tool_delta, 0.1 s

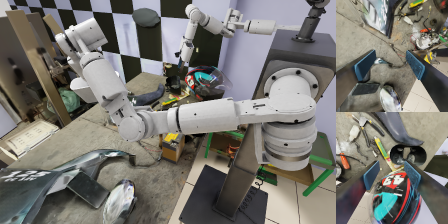R 76 447 1033, -21 97 12, -10 -15 98, 50. L -217 414 559, 13 91 39, 99 -16 5, 60. Camera 696, 0 62 79, 100 0 0

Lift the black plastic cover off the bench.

R493496558500499501501 L497499501501499499501
